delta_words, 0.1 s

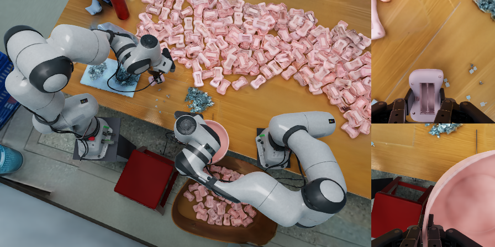R 4 1138 198, 0 100 4, 99 0 -14, 9. L -154 1222 544, -2 100 -1, 38 -1 -93, 42. Camera 1293, 0 97 24, 100 0 0

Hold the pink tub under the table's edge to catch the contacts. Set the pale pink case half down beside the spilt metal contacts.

R left 34 down 3 near 30 tipnear 1 ccw 9 tipleft 1 close 8 L right 3 up 4 away 14 tipaway 1 cw 3 tipright 1 close 40
